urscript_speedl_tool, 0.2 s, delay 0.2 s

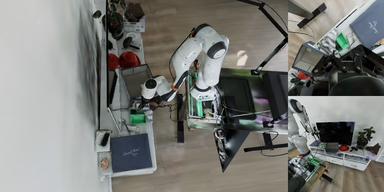R 7 1304 583, -12 99 0, -56 -7 -82, 65. Camera 1783, 1 89 46, 100 -1 0

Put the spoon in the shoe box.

speedl(in_tool([0.007, 0.080, 0.102, 0.05, -0.15, 0.15]), a=5)
rq_move(87)
